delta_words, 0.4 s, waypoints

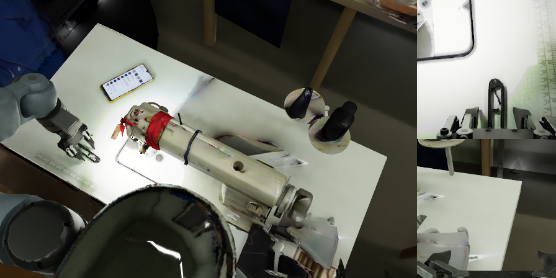R 368 960 97, 17 61 78, 98 1 -22, 103. L -363 1075 428, 15 98 -10, -56 0 -83, 44. Camera 1089, 0 91 40, 100 0 0

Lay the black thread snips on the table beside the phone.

L down 4 away 1 ccw 1 close 1
